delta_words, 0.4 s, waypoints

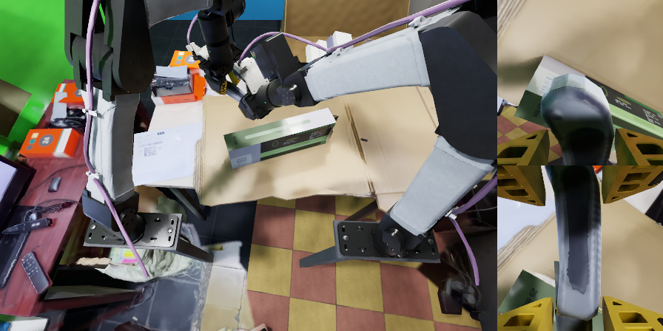R -10 495 416, -46 76 45, 71 1 70, 27. L -70 489 474, 9 99 -9, 68 1 73, 38. Camera 742, -3 90 43, 100 3 0

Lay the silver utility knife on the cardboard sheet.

R left 1 away 1 tipaway 0 close 19 L right 2 near 2 tipnear 1 tipright 1 close 19
